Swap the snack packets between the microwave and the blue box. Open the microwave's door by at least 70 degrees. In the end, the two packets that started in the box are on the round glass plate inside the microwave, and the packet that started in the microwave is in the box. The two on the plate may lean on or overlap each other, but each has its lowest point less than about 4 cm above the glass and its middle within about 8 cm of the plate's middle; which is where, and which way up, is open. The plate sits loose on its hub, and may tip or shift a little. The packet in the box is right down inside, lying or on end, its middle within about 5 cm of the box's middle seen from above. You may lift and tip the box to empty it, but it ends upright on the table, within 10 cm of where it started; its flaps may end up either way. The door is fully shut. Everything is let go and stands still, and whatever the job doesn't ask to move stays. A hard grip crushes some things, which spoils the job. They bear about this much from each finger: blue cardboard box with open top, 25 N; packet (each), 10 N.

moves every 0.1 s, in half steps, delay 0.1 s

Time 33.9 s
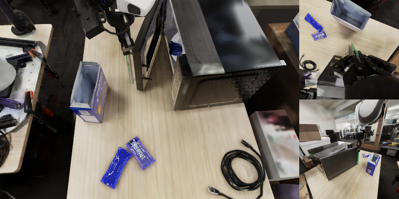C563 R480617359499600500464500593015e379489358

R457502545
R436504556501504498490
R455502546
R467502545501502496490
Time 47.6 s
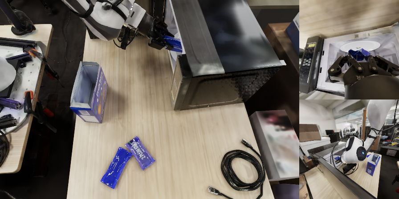C563 R524645393580559489515499599053e420517352

R431472494505508522500
R458482493502504513500
R460482492503504515500
R448482493504506520500
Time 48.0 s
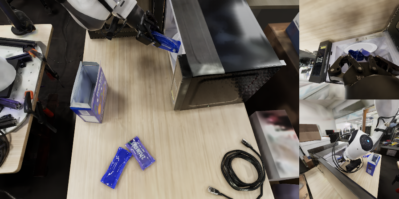C563 R511640392570570486520499598053e410507354

R432466487503506524500
R455472491502504513500
R446470480503502521500
R435464468505502531500
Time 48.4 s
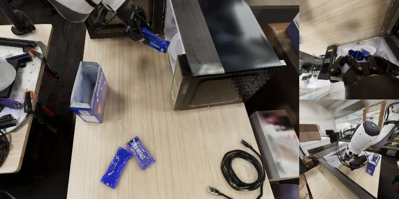C563 R500635390559580486524500597053e400499355

R448458469505500525500
R461462475503498518500
R470482482504498517500
R472468471504498517500
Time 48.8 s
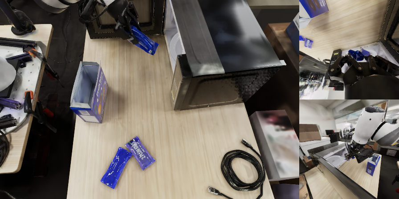C563 R490628384545589488523501597053e389493356

R469464471503498515500
R476480488502498513500
R483478483502498513500
R480476475504498514500
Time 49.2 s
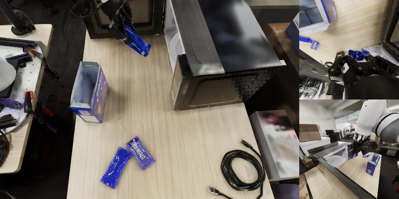C563 R484623379536593490522502598053e379490359

R481476479504496511500
R468464473503496515500
R473472479504498517500
R463450458508494525500
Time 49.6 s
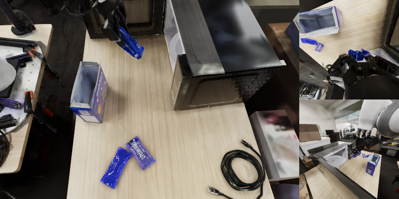C563 R479620374527596491520503598053e371488364

R448444447507492532500
R444448439508494531500
R458458451506496524500
R459476462505494522500
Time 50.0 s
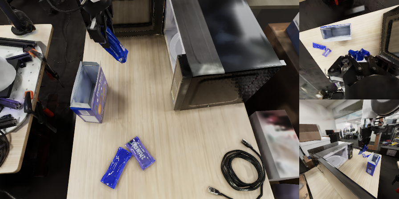C563 R468609361505600497515502599053e360487366

R478480473504496514500
R478478468504498514500
R463486460503496518500
R458482448502496523500
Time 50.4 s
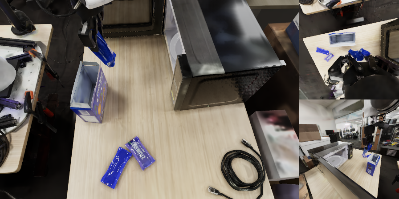C563 R460606354491600500512501599053e359487365

R477484462501498514500
R481490476502498513500
R481496476501496511500
R482492469501498511500
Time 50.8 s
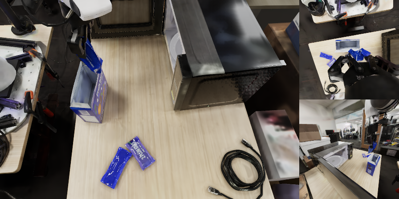C563 R453604347479598501510501600053e360486364

R488492477502498507500
R490496484502498507500
R495496485
R496496486500500506500
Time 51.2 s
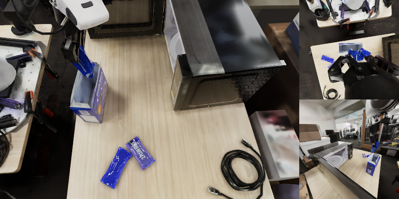C563 R449603343474596502508500600053e360486363

R495496488
R496496486500498506500
R496496486
R498496490
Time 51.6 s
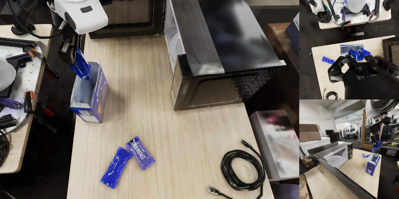C563 R447602341471596503508500600053e361486362

R502496494
R503498497
R503498497
R503498497
R503498497
R503498500
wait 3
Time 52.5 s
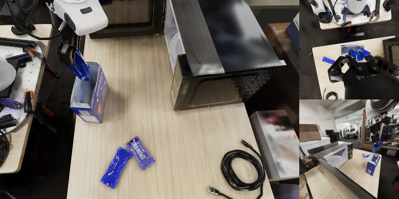C563 R447602340470595503507500600053e362486362

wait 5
R497528497502500507500
R494558498501500511500
R497554497499500510500
R501550498500500506500
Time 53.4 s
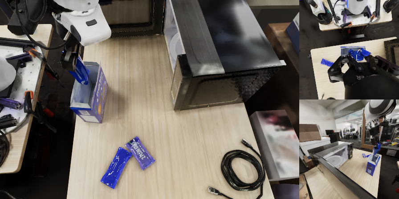C563 R446609339465594503508500600053e367487359

R496548502500500506500
R496550502
R503558500
R500556500
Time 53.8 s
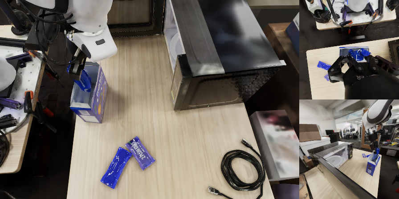C563 R446619339462592503508500600053e375488355

R497550500500500503500
R499556502
R503554500
R499564502
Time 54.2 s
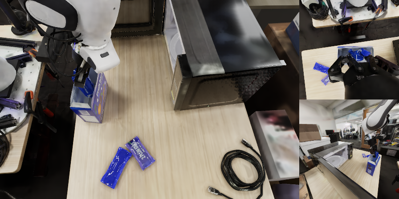C563 R445628339461592503508500600053e380490353

R497560500
R500534500
R500524500
R497526500
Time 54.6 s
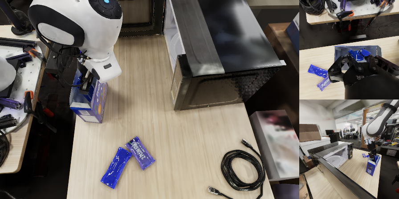C563 R445640339461592503508500600053e388493349

R497530500
R500520500
R501512498
R500514500
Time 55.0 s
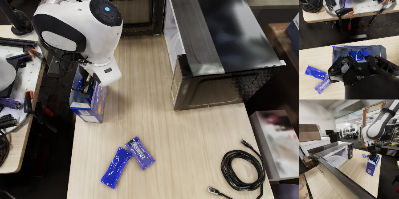C563 R444644339461592503508500600053e391494347

R500518500
R500518500
R500516500
R500512500
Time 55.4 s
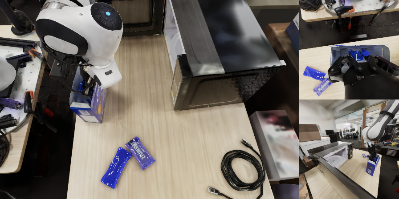C563 R444647339461592503508500600053e392495346

R500508500500500500523
R500502500500500500523
R500500500500500500519
R500500500500500500510
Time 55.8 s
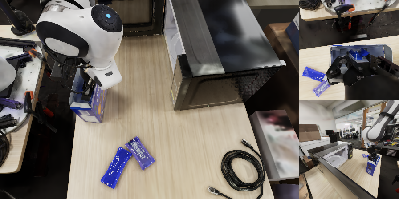C563 R444648339461592503508500600066e393496346

hold
hold
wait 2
R508466499
R518432500
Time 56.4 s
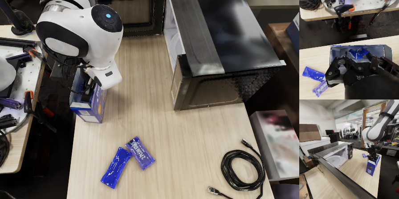C563 R444648339461592503508500600076e392495347

R521396500502500501492
R517392501502500501492
R517416483497512497494
R522436468490524494500
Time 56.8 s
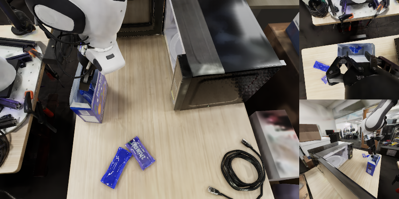C563 R449628338462592502509501600068e383491351

R519474456487530491500
R518498455485530493500
R516512453484530491500
R517512452484530491500
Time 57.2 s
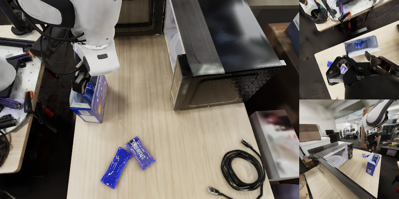C563 R453622331467594501529509595068e379489352

R516508453485530490500
R516510453484530491500
R517512452482530490500
R519512453482530490500
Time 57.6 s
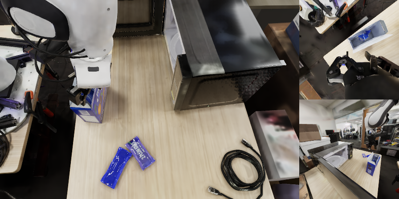C563 R457624319474597495553519582068e380490350

R517512452485530490500
R516510451484532491500
R517512452484532491500
R519512453484530491500
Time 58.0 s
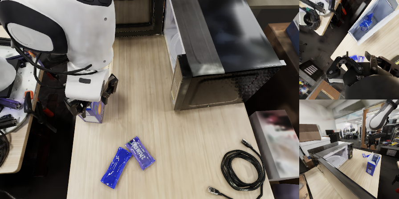C563 R460626309479597488573523564068e382491347

R519512453484530491500
R517512452482530490500
R518514455482530490500
R516516456484530491500
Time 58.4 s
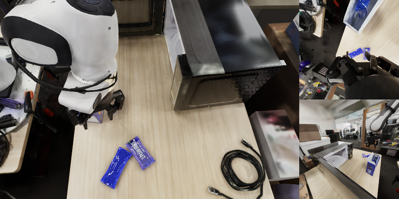C563 R464628299483597481587524543068e386493344

R516518456484532491500
R517520459482532490500
R514524462482530490500
R514526465484530491500e535518499
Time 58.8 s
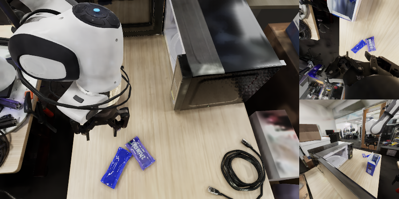C563 R466631291484595474595522520068e389495341

R514530465484530491500e540522500
R513534469482530490500
R511540472482532490500
R509544471482532490500
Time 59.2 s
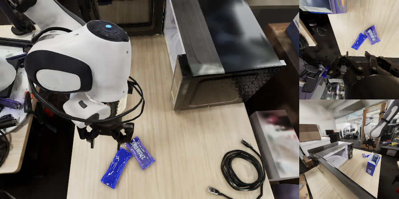C563 R469638284483592465599515492068e397499340

R511542478485528493500
R507536485487522494500
R505528485488518495500
R503514490493510496500
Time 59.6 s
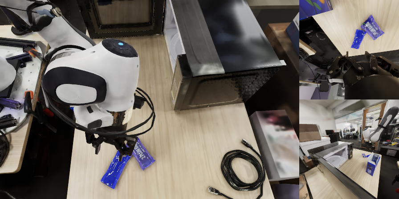C563 R470645280481590460596508473068e404504339

R505514494495508496500
R504512493495510496500
R502518491494508498500
R504518493494508498500
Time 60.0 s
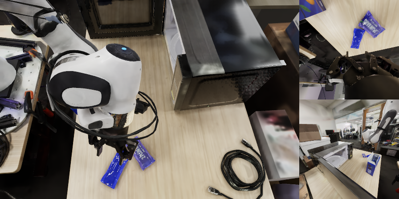C563 R471648278480588457593504464068e407507339

R504514493494508498500
R502514494496508499500
R502512494496508499500
R501506496
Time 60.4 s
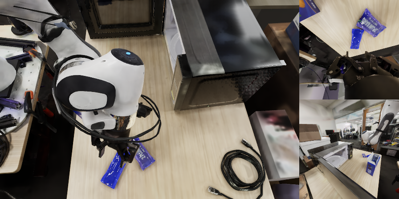C563 R471651277479587455591501459068e410509339

hold
hold
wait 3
R503530497
R505560494500502500500
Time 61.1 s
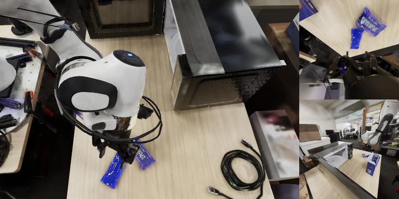C563 R471652277478587455590500457068e412511339

R509580492
R508574491
R505562491
R502544494
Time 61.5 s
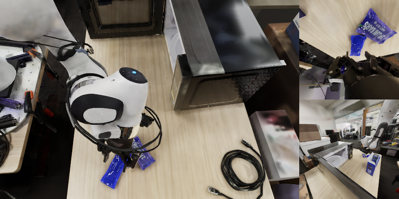C563 R472666276478587455590501457068e419519337

R504532498
R504510501
hold
R501502498500502500474
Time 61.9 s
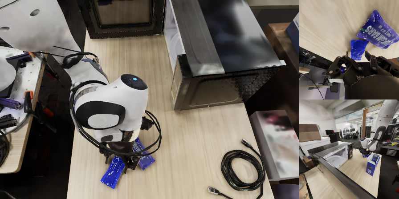C563 R472672276478587455590500457068e421523336

R501502498500502500474
R500502500500502500478
R499502502500500500489
hold
